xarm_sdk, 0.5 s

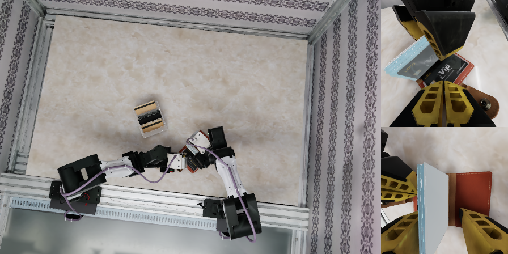R 206 -172 28, 6 40 -91, 78 -59 -20, 52. L 179 -102 19, 18 -77 -62, -98 -11 -15, 0. Camera 55 -150 1451, 18 2 -98, 11 -99 0
right.set_servo_cartesian([205.7, -171.8, 27.9, -167.5, -20.6, 48.8])
right.set_gripper_position(471)
left.set_servo_cartesian([178.5, -101.6, 18.8, -166.5, -50.7, -94.2])
left.set_gripper_position(0)

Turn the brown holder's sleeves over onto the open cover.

right.set_servo_cartesian([204.6, -172.2, 26.9, -167.4, -20.4, 48.8])
right.set_gripper_position(355)
left.set_servo_cartesian([176.6, -96.7, 12.8, -167.3, -49.4, -93.5])
